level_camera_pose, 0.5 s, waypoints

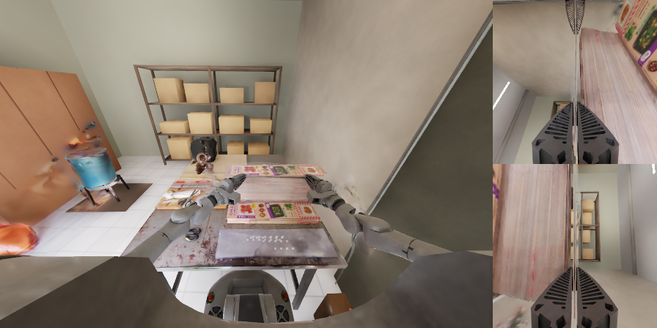R 361 446 686, -17 2 98, 0 -100 2, 8. L -11 448 686, 59 -3 81, 2 100 3, 8. Base. Camera 718, 0 47 88, 100 -1 0
R590611421483502598500400502008 L497612422559497581502600503008 B500500500

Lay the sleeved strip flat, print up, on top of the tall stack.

R590614423483501598500400501000 L497615424559496581502600503000
